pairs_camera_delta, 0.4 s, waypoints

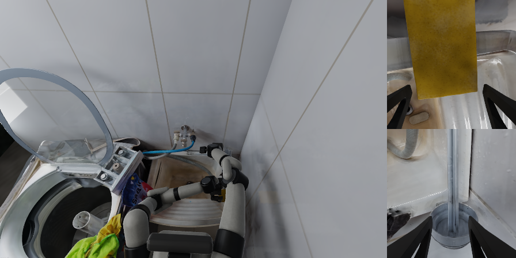R 166 166 1199, 23 35 91, 11 -94 33, 45. L 160 396 1095, 35 72 60, -13 67 -73, 87. Camera 1108, -1 -66 -75

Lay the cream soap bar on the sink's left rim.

R: position x=-2 y=-2 z=+0 rotation rx=-0.1 ry=+0.0 rz=+0.4 grip=+1 | L: position x=-40 y=-29 z=+25 rotation rx=-7.2 ry=-1.4 rz=+1.6 grip=+1
